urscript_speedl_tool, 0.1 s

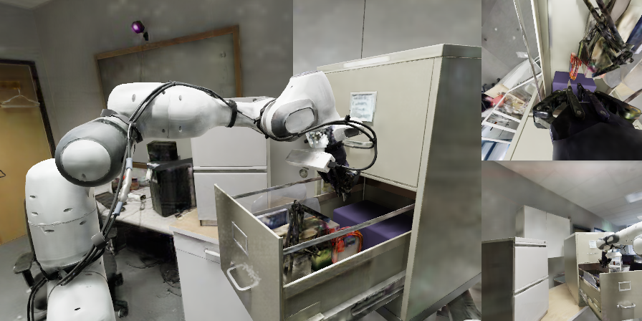R 273 271 642, 36 92 14, -48 5 88, 21. Camera 681, -1 25 97, 100 5 0

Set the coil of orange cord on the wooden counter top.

speedl(in_tool([-0.018, 0.015, 0.159, -0.01, 0.20, 0.10]), a=5)
rq_move(91)
